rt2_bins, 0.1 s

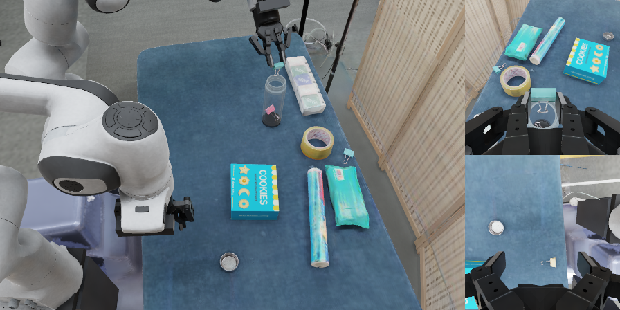R 318 -239 302, -5 0 -100, -100 -1 5, 85. L 625 305 263, 22 -69 -68, -95 -31 1, 29. Camera 454 -563 999, 3 58 -82, 100 -4 0

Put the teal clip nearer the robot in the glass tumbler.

0 128 128 128 128 128 128 0 128 128 128 128 128 128 255
